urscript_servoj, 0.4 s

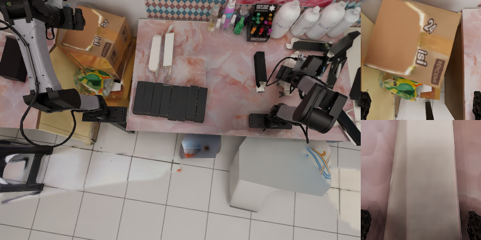R joints -25 72 19 -5 -5 -7, 247 -501 23, 53 -16 -84, -28 -96 1, 88. L joints 12 76 99 -84 5 11, 273 444 329, 50 2 -87, -1 -100 -2, 94. Camera -204 20 987, 19 1 -98, 5 -100 0
servoj([-0.4301, 1.2500, 0.3398, -0.0823, -0.0866, -0.1270]) # right
rq_move(16) # right
servoj([0.2011, 1.3239, 1.7361, -1.4639, 0.0907, 0.1890]) # left
rq_move(0) # left

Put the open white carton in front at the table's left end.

servoj([-0.4302, 1.2751, 0.3342, -0.0725, -0.0880, -0.1263]) # right
rq_move(76) # right
